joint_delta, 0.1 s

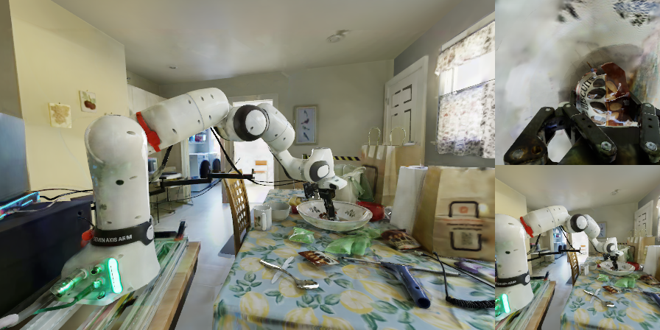R joints 26 65 4 -64 -4 142 47, 717 396 34, 19 13 -97, 27 95 17, 63. Camera 273 -485 373, 6 99 -8, 100 -6 -3

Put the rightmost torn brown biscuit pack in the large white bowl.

R511514490522494490506460
